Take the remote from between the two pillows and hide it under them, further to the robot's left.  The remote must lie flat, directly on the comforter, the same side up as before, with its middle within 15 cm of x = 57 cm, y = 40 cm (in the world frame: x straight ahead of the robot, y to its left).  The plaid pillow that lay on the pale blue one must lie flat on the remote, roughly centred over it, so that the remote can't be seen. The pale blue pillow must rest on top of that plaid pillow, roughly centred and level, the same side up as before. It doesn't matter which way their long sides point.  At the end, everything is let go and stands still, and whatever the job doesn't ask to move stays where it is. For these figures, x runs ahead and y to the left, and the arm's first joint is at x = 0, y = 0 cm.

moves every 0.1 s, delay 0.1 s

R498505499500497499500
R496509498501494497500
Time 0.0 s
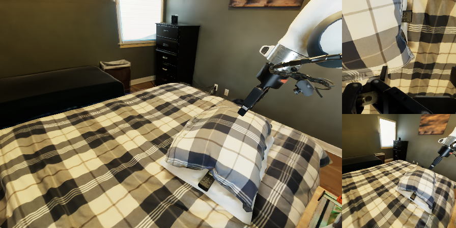C531 R564571373471595510436489424088e660488277

R492519496502486494500
R488527495503480491500
R484537494504473488500
R480544495505468486500
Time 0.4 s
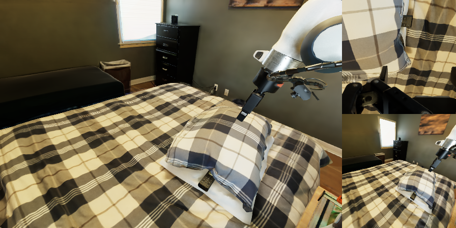C531 R563576371475597508446492416088e658487280

R478548495505465485500
R476550496505464484500
R475549497506463484500
R474548498506463484500
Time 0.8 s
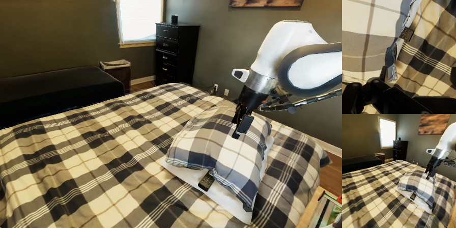C531 R558590368487599505475502403088e650482290

R474547498505463484500
R474547498505463483500
R473547498505463484500
R472548498505463484500
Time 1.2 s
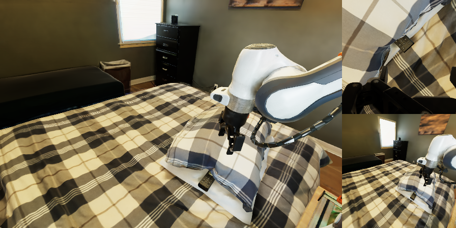C531 R552604366502600508513508401088e636480300

R472548498504463484500
R472548498504463484500
R473549499504464484500
R474549500504464484500
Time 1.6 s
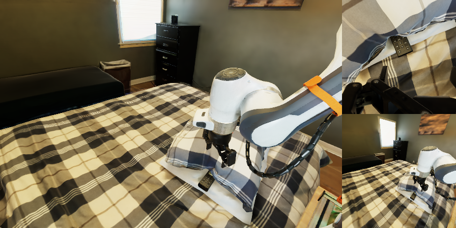C531 R547618363514598516549507413088e620481309

R478552503504468487500
R481556505503473489500
R489558510502482493500
R495559514501490496500
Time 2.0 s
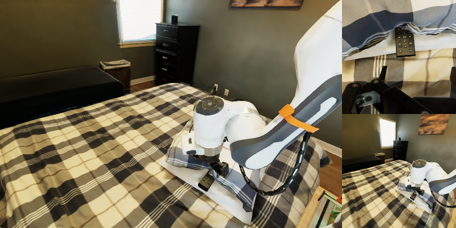C531 R543633363521595525573501432088e605487317

R498553517501496498500
R500546518
R499534515
R497525512
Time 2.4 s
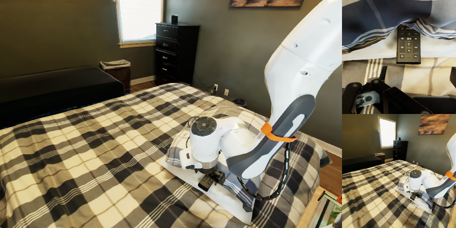C531 R545650366523594525577498437088e594494325

R495514508
R494506506
R494501504
R494499504
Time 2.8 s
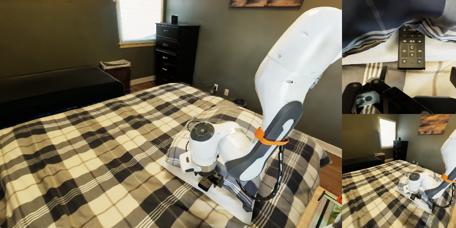C531 R544654368523594525577498437088e591497328

R496499503
R498499502
hold
hold
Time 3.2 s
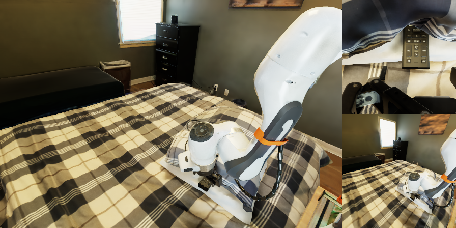C531 R543654368522594527577500437088e590497327

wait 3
R502507500
R504514501
R507522503
R508528504
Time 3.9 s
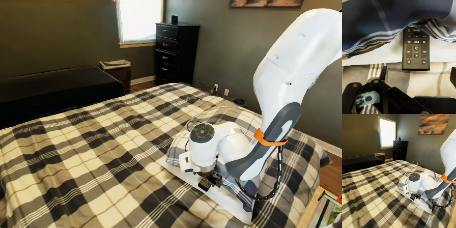C531 R544656369522594527578500437088e589499328

R507530506
R505530507
R503526507
R501521506
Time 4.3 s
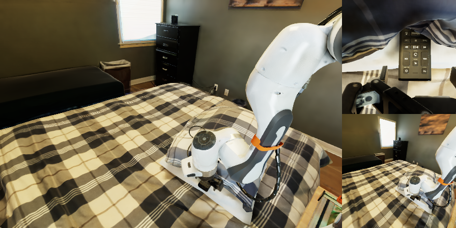C531 R547665370522594526577500437088e585503331

R499513504
R498507503
R498502501
R498500501
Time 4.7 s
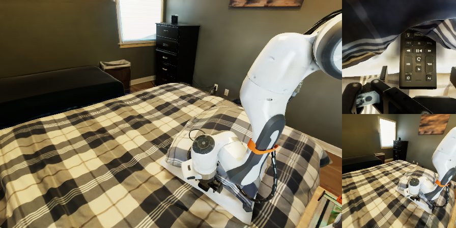C531 R547668371522594526577499437088e582506333

hold
hold
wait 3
R500499500500500500460
R500499500500500500460
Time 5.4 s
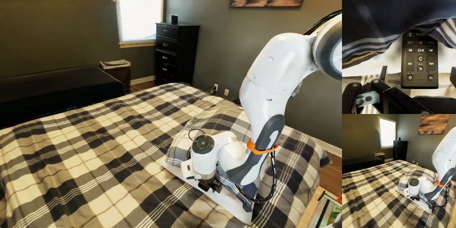C531 R547668372522594527577500437087e582506333

R500499500500500500460
R500499500500500500460
R500499500500500500460
R500499500500500500460
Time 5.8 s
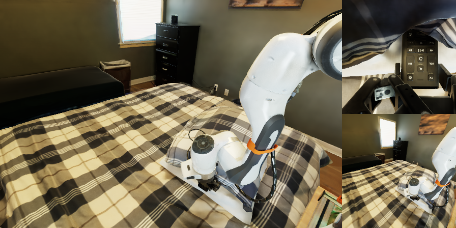C531 R547668372522594527577500437050e582506333

R500499500500500500460
R500499500500500500460
R500499500500500500460
hold
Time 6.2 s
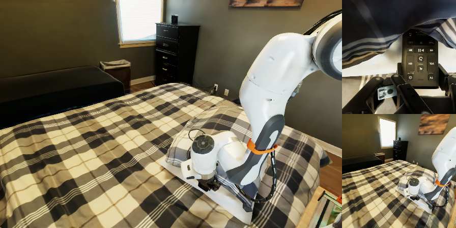C531 R547668372522594527577500437050e582506332

R495499493
R490498486
R479498473
R470498460
R464499450
R462499445
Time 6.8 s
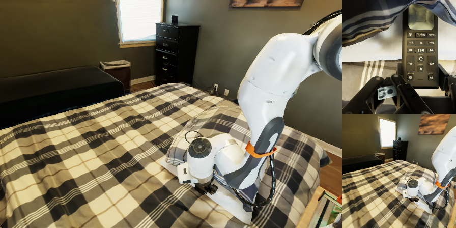C531 R541668366520594527578501438050e580506330

R462500445
R464501448
R463502452499502498490
R462502455499502497490
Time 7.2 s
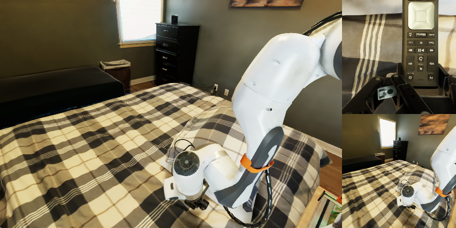C531 R528667349519594527579502438050e577507324

R462503464500495497490
R464504471500488497490
R465505479500478497490
R465505485500470497490
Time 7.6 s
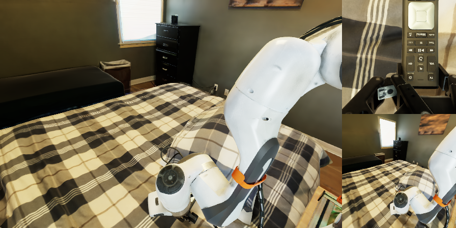C531 R516667337517594528583502444050e573510319

R463505491501464497490
R460505493501462497490
R458505493500460497490
R456506492499460498490
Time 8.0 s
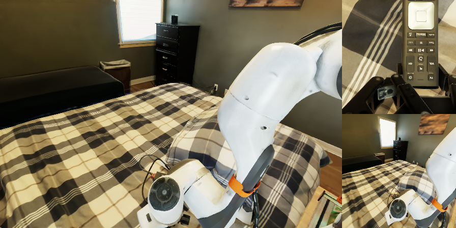C531 R505667334507594534597502475050e570512317

R456506491499460498490
R456507491499460498490
R456507491499460498490
R455507490499459499490
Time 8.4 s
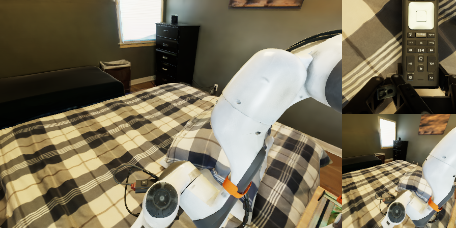C531 R491667332493594535598500519050e567516318

R456507491499460499490
R456507491499461499490
R461508493499465499490
R465510494498468499490
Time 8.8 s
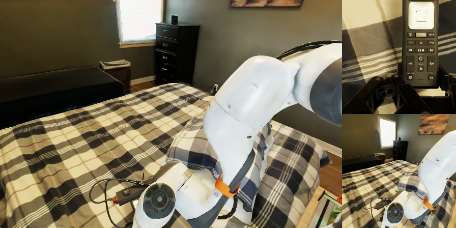C531 R479668329481593530583499555050e565521319

R474520496498476499490
R480529497498484500490
R486534498498491500490
R490535498498495500490
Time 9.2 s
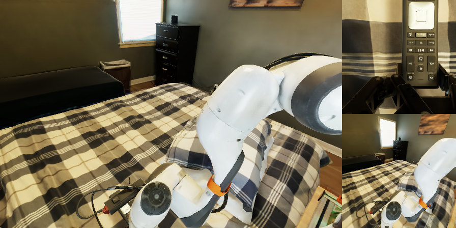C531 R474673328477594526572499570050e562527322

R492530500498496500490
R493525501499497500490
R493516501
R493509501
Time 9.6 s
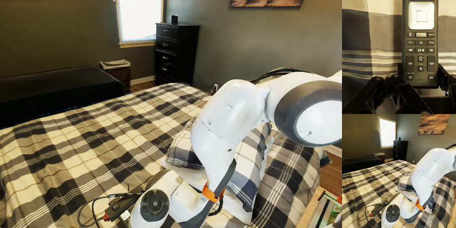C531 R474681328477594525571499571050e560533323

R494504500
R494502500
R495501500
R496502500
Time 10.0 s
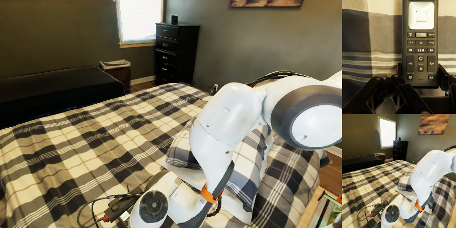C531 R473681328476594525570499571050e559534323

R497502500
R499502500
hold
hold
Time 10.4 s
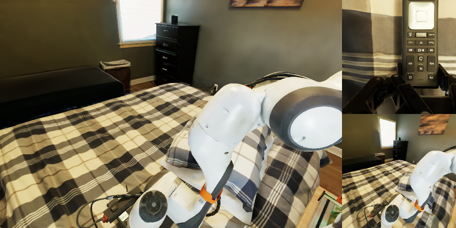C531 R472682328476594524569499572050e559535323

hold
hold
R500499500500500500532
R500500500500500500532
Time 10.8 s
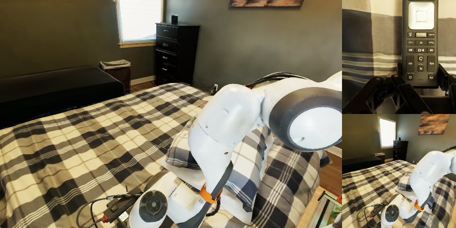C531 R472682328476594524569499572050e559535323

R500500500500500500532
R501500500500501500523
R502500500500501500514
R502500500499501500505
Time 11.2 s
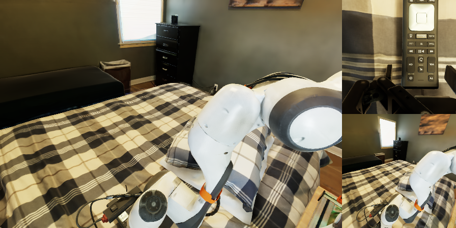C531 R472682328476594524569499572081e559535323

R502500500
R502500499
R502501499
R502501499
R502501499
R502501499
R502501499
R503491499
R503482499
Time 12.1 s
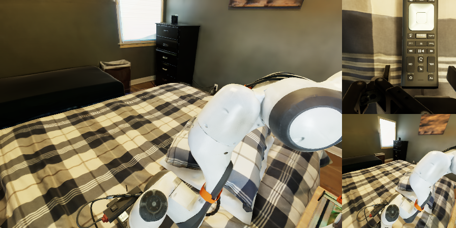C531 R472682328476594524569500572081e560534323

R505461499
R507441499
R521426512499506500500
R536418526499513499500
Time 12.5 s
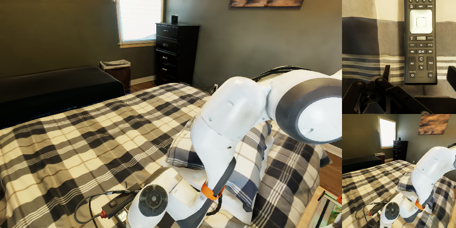C531 R471672327474594522572504570081e563527324

R554423544498521498500
R566430554497526498500
R572437557496529498500
R574440557496531498500
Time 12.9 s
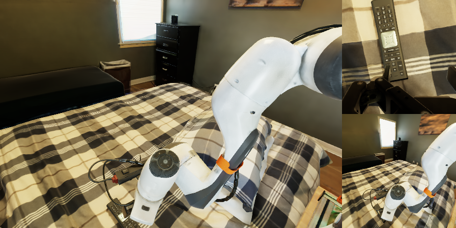C531 R480654339477595523584507554081e574512326

R573441554495532498500
R571441552495532498500
R570441551496531498500
R569441551496530498500
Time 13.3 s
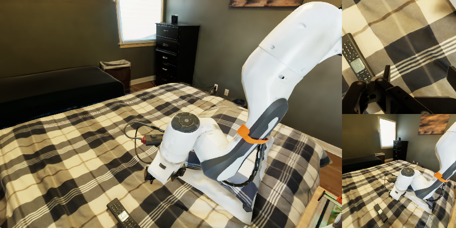C531 R500637360485596523598511517081e591497328

R569443551496529499500
R568444550495529499500
R569448552495529499500
R569452552495529498500
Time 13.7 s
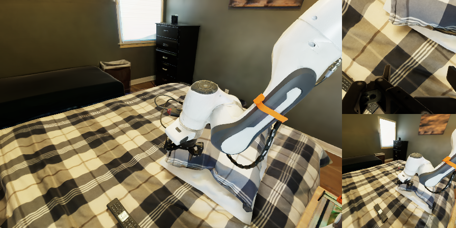C531 R518623378491597521598513482081e606488324

R570460553494531499500
R570466554493532499500
R570475556493533500500
R569481558492534500500
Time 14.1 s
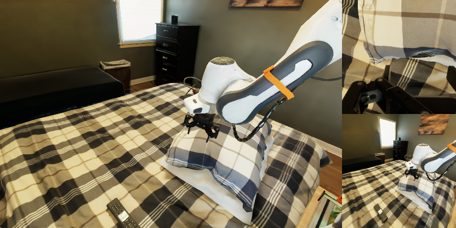C531 R536614393496598518587512453081e614485321

R567488559492535500500
R564492560491536500500
R560495560491536500500
R556499560491535501500
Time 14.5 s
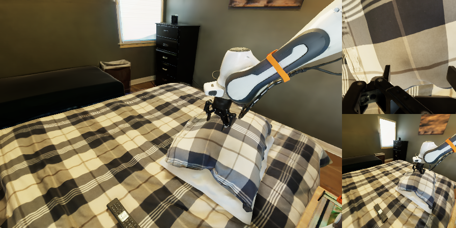C531 R561610414499599511560509420081e619484324

R549502556492532501500
R543504552492529500500
R534503543492524500500
R526502537493520500500
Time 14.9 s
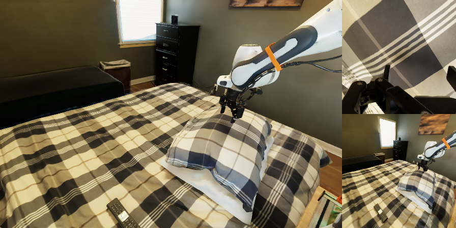C531 R578611429500600505531505405081e620487331

R517501528494515500500
R512500522495511500500
R505499513496506500500
R500498507496503500500
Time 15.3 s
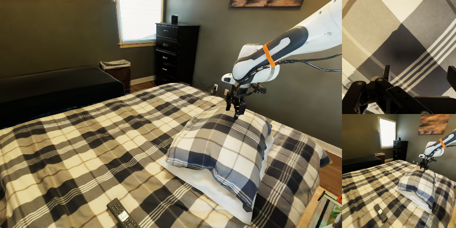C531 R584612436500600503518503402081e620489336

R497498503497501499500
R497497501497500499500
R497497500497500499500
R497497500497500499500
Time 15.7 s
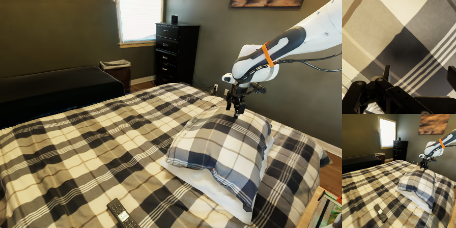C531 R584612437499600502516502401081e620489337

R497498500
R497499501
hold
hold
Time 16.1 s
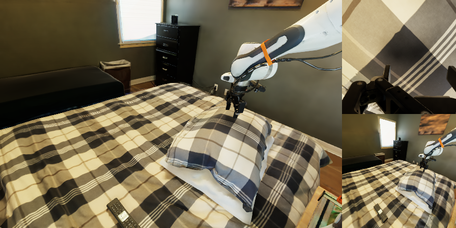C531 R583611437500600500516500401081e620490338

hold
hold
R502500499
hold
hold
